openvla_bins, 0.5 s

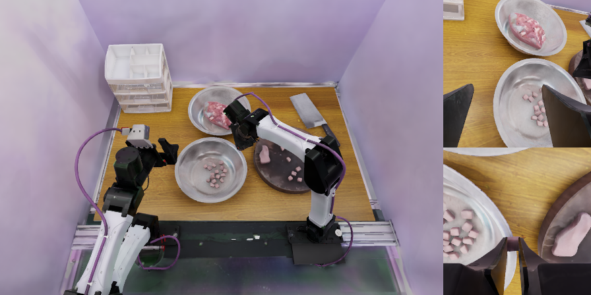R 80 -7 991, -10 13 99, 96 -25 13, 13. L -196 -6 830, 24 -69 68, 94 -1 -34, 86. Camera 965, 0 -50 -87

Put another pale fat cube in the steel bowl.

87 159 133 130 122 116 0 128 128 128 128 128 128 255
